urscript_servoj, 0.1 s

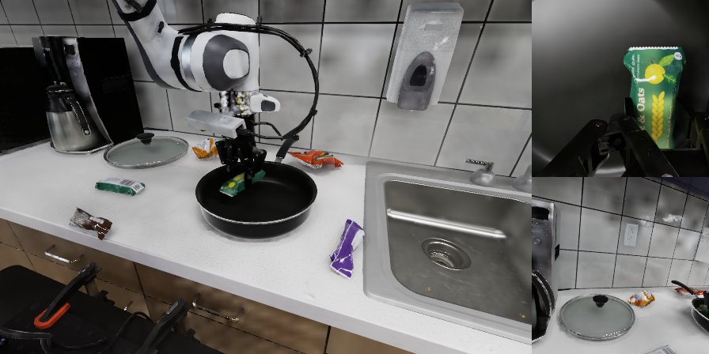R joints -6 17 -3 -131 0 146 4, 516 -89 54, -4 -1 -100, 27 96 -2, 42. Camera 9 -335 362, 83 30 -47, 34 -94 1
servoj([-0.1119, 0.2933, -0.0540, -2.2901, 0.0061, 2.5498, 0.0672])
rq_move(133)

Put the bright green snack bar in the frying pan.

servoj([-0.1273, 0.3328, -0.0414, -2.2986, 0.0255, 2.6269, 0.0227])
rq_move(250)
